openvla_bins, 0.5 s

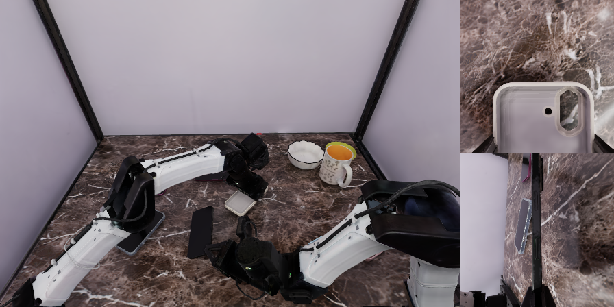R -50 244 634, -74 -6 67, 48 66 58, 8. L 69 121 831, 31 49 81, 76 39 -52, 75. Camera 666, -1 -76 -64

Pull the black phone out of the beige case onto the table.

129 135 133 128 128 127 0 129 131 132 128 129 128 150
